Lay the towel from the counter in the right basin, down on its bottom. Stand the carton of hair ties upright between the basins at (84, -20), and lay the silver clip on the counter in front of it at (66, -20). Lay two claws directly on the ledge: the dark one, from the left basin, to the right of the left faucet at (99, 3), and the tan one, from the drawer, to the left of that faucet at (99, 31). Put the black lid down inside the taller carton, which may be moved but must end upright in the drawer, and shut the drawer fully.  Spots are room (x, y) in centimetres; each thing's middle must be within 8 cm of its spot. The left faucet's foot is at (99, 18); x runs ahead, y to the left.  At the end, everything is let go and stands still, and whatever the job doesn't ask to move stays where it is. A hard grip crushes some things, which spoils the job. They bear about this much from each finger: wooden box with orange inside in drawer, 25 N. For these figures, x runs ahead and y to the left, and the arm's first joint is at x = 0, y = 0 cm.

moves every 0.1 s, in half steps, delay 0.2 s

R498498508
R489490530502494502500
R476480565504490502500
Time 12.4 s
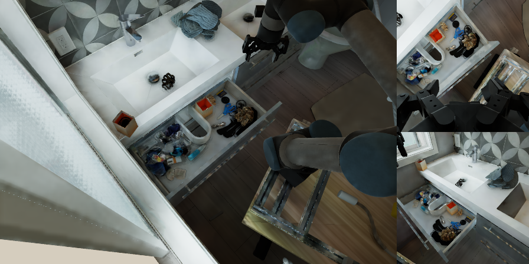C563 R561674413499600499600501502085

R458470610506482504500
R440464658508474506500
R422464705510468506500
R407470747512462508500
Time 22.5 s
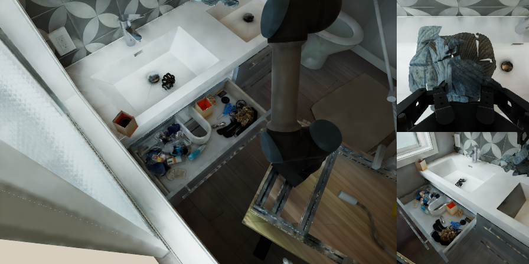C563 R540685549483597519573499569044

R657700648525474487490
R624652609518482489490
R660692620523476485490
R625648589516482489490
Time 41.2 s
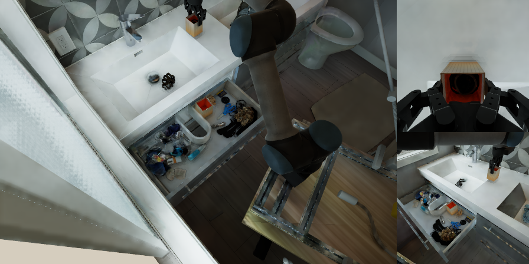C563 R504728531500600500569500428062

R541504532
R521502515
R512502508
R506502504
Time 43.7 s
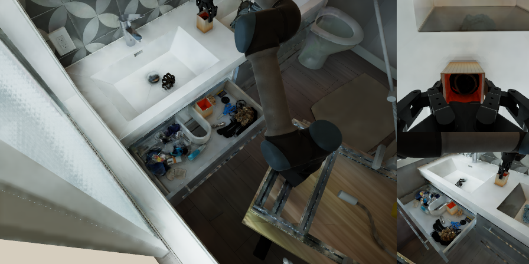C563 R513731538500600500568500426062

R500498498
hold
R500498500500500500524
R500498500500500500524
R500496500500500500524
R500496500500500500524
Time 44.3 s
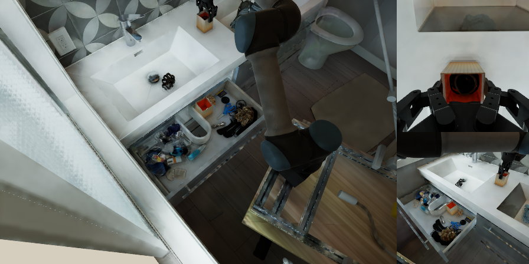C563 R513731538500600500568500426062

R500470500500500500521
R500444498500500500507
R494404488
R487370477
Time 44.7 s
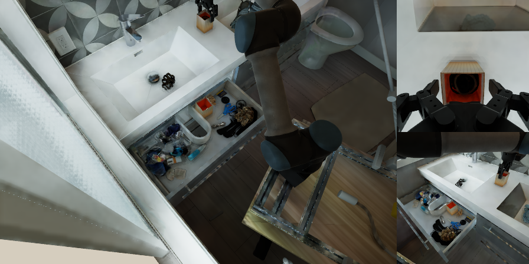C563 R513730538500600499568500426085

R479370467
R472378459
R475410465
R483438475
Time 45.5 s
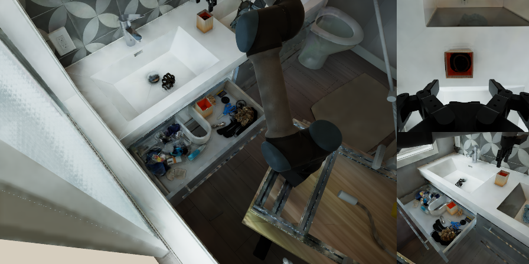C563 R510712533500600499568499426085

R498488498
R498492498
R500496500
hold
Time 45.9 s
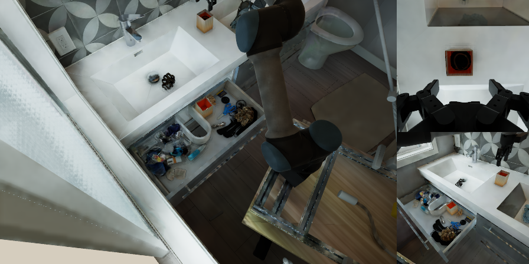C563 R510710532500600500568500426085

hold
R500504500
R500504500
R500504500
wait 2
R484516489502498496500
R440552454506494488500
R382602397513488476500
R322652327523480463500
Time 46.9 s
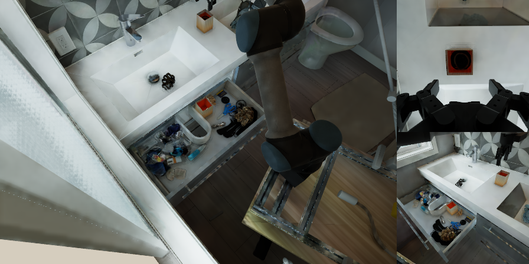C563 R509710532500600500568500427085

R344630344521482469500
R322654287531478463500
R370612333525482473500
R358630278535478469500
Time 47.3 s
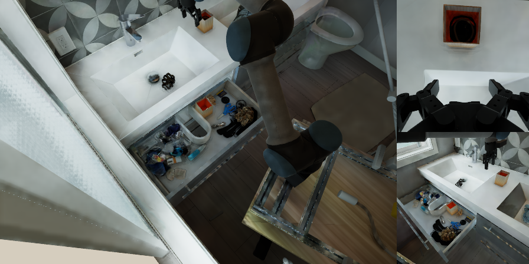C563 R490727514513599509573496432085

R396594328527482477500
R390608278537478475500
R422580327529484483500
R424586293535480481500
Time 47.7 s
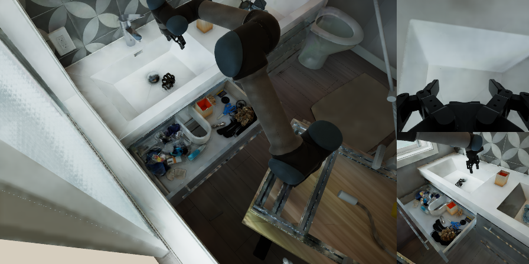C563 R474742491523595522578495437085

R436580289537480483500
R451566314533482487500
R467544363524486491500
R481524413516492495500
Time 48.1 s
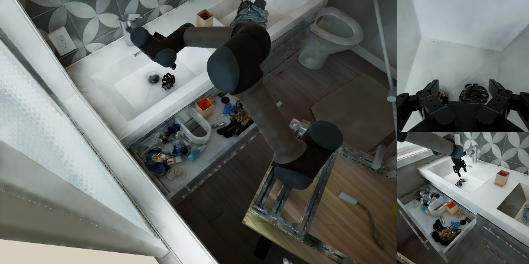C563 R466751470528589535582497442085

R490510454510496498500
R495502478
R498498492
R498496496
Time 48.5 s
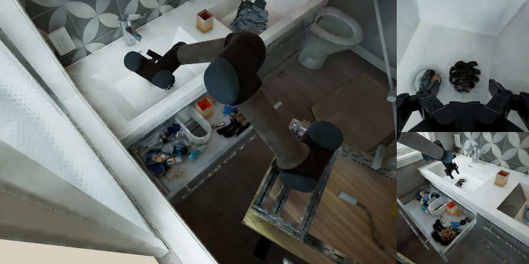C563 R463756457529585543584499446085

hold
hold
hold
hold
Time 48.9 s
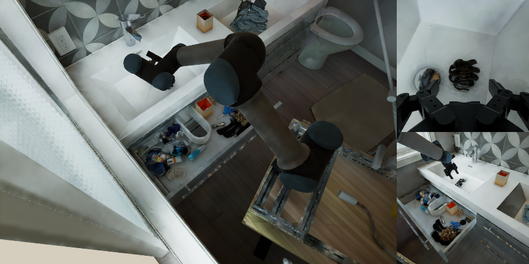C563 R463756456528585545584500446085

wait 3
R504512506
R508522512
R511532516
R511534516
R513542517
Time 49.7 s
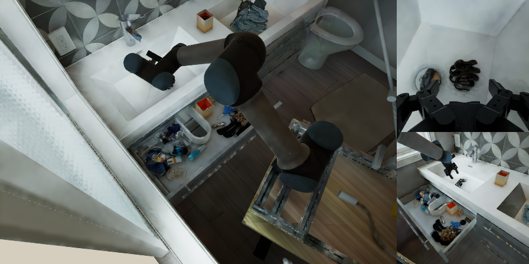C563 R463756456528585545584501446085

R515546517
R517550519
R517554519
R519556519
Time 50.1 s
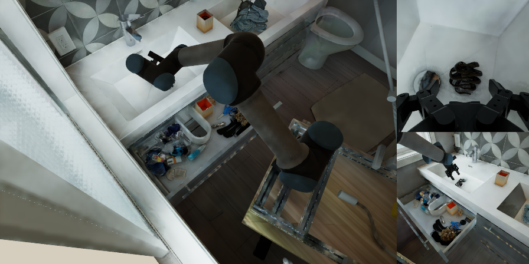C563 R464758458528585545584501446085

R517552517
R517554517
R517554519
R517552517
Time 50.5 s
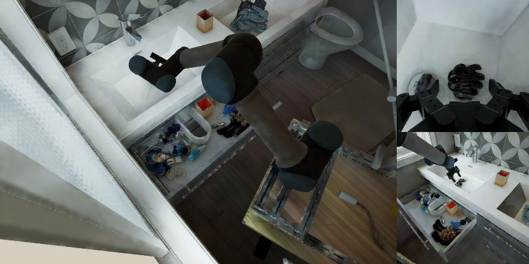C563 R466763461528585545584501446085

R517548515
R516542513
R512534508498500498493
R510526504498500498493
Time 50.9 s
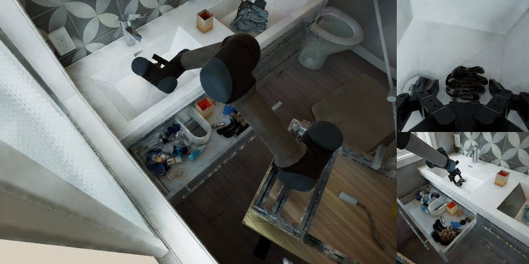C563 R467768463528585545584501446085

R508520502498500498460
R506516500498500498460
R506512500498500498460
R504512500498500498460
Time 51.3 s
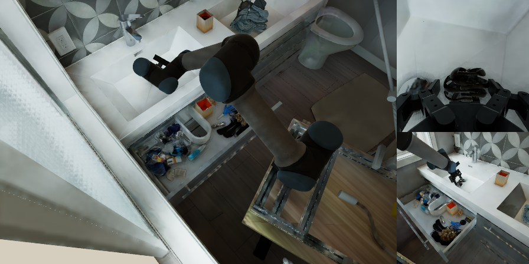C563 R468769464528585545584501446078

R504510498498500500460
R504506498498500500460
R506478498498500500460
R506450500
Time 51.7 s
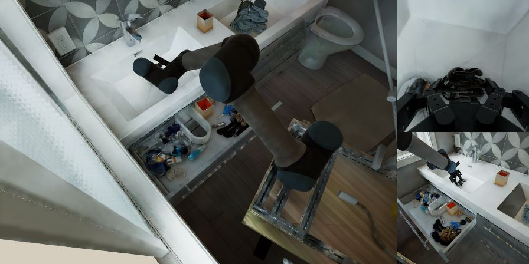C563 R468769464528585545584501446071

R513406517
R519370533
R528348557
R537340575
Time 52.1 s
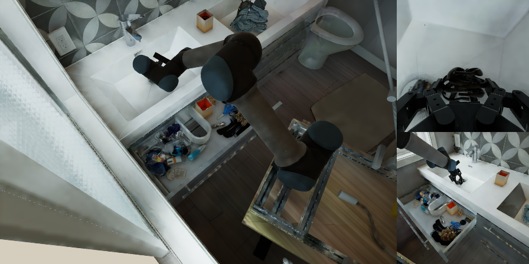C563 R469763465528585544584500446071

R532374565
R533374575
R537370581
R535376579
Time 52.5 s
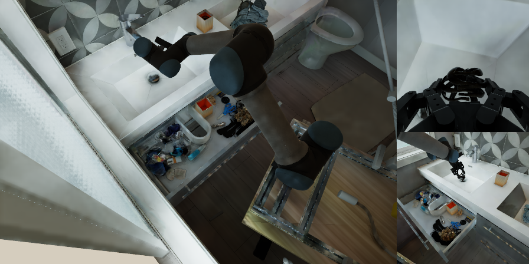C563 R473746472528585544584500446071

R533384575
R524412555
R515440537
R507464520
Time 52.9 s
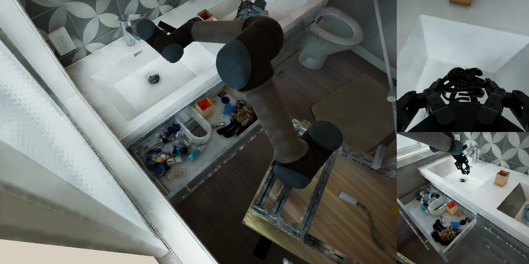C563 R477733481528585544584499446071

R504478512
R500486506
R500488504
R500490502
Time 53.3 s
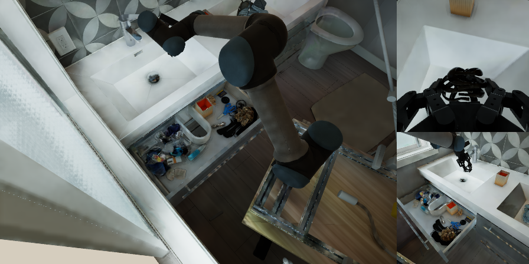C563 R478730484528585544584500446071

R500494502
hold
hold
hold
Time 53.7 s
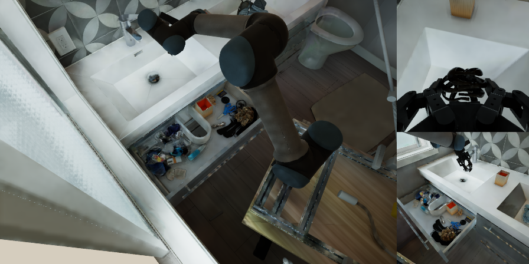C563 R478728484528585544584500446071

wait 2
R498502502
R492506508498494500490
R485510515494488500490
R475516527490480500490
R467524539486472501490
R458530552484464501490
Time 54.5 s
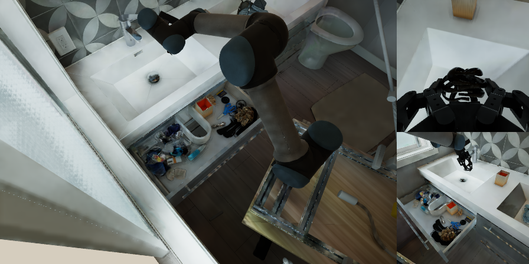C563 R477728485526586544586500449071

R450534564482454503490
R441538574482446503490
R437540582482440505490
R433540590484432505490
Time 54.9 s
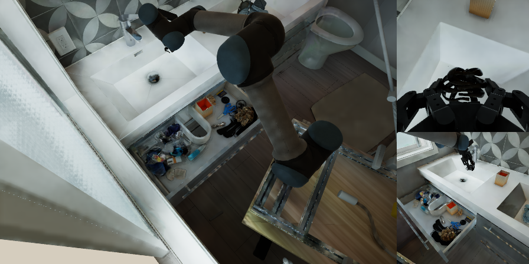C563 R471730492519589542593498463071

R430538595486428507490
R430536601490422508490
R432534604494420508490
R434530604498418508490
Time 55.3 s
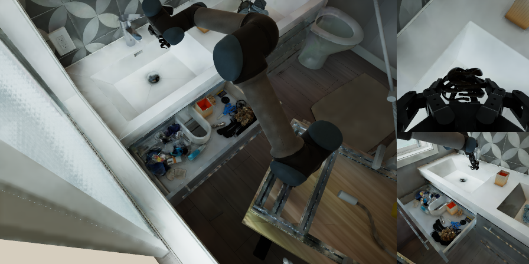C563 R464733501506592539599499487071

R438528604502418508490
R442524600506418508490
R448522596510420508490
R455518590514424509490
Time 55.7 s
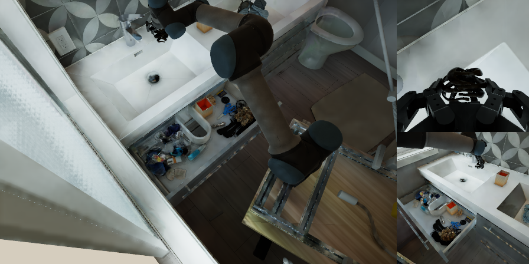C563 R455735515488592537597503524071

R461516585516428507490
R465514577518434507490
R471512567518442505490
R478512555516450505490
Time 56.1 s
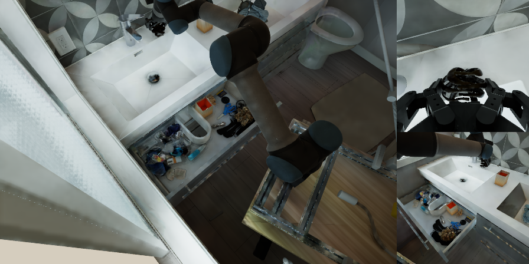C563 R450736525475590536586504550071

R484512543514460503490
R489512532510472502490
R493512520506482500490
R498514510504490500490
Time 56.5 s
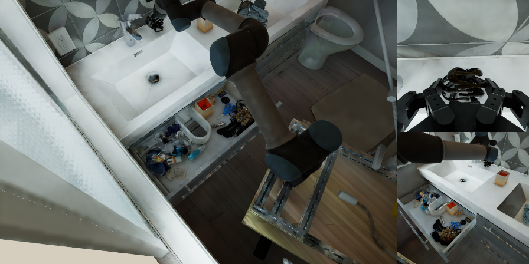C563 R446735532464586536572501569071

R500514504
R500516502
R500516500
R502516498
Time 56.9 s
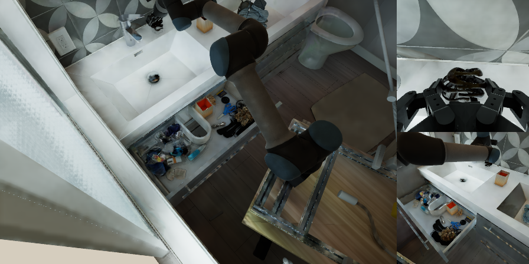C563 R446735534462585536569500572071

R502512498
R500508500
R500504498
R500502500
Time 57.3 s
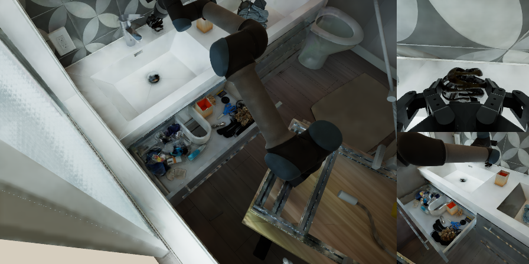C563 R446737534462585536569500573071

hold
hold
hold
hold
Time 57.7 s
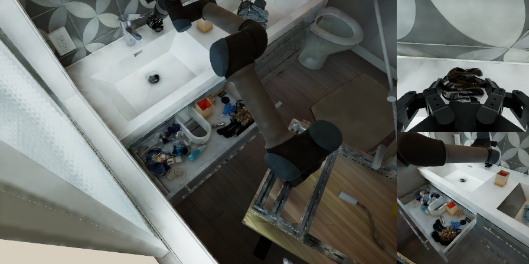C563 R446738534462585536569500573071

R500498500
R500502500
hold
R500504500
R500506500
R500508500
R500510500
R500512500
R500512500
R500512500
R500512500
R500500500
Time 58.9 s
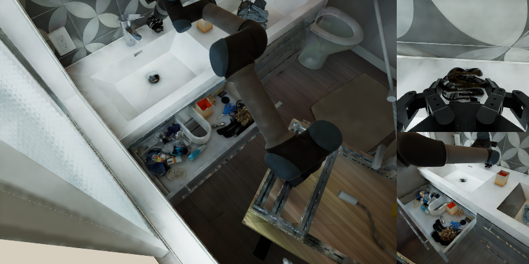C563 R446738534462585536569500573071

hold
R500498500
hold
hold
